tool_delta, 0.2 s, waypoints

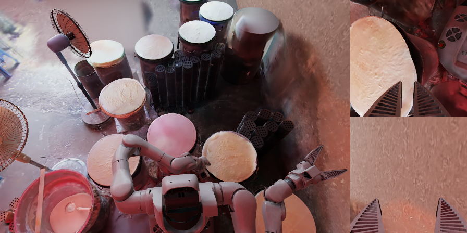R 709 885 291, 89 -9 46, 46 0 -89, 119. L 188 1303 383, 42 88 20, -80 47 -39, 25. Camera 1344, -2 86 51, 100 2 0

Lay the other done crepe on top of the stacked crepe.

R500500500 L505506510499499499502
